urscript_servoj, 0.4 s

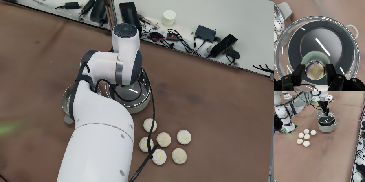R joints 51 8 -33 -114 8 120 -36, 542 203 242, -1 4 -100, 79 -62 -3, 43. Camera 253 40 953, 34 13 -93, 34 -94 -1
servoj([0.8852, 0.1353, -0.5674, -1.9885, 0.1361, 2.0897, -0.6366])
rq_move(83)

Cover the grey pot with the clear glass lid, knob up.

servoj([0.8846, 0.1917, -0.5672, -1.9554, 0.1289, 2.1006, -0.5896])
rq_move(243)
